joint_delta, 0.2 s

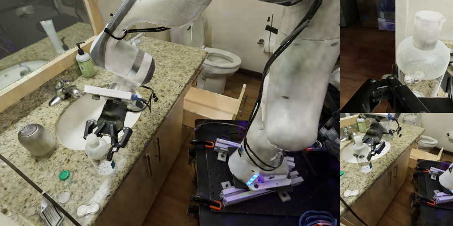R joints -15 10 -2 -136 73 103 34, -96 489 141, -92 16 -35, 17 99 -1, 58. Camera -356 276 608, 68 4 -73, 6 -100 0

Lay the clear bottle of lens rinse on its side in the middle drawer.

R499496500499498497504460
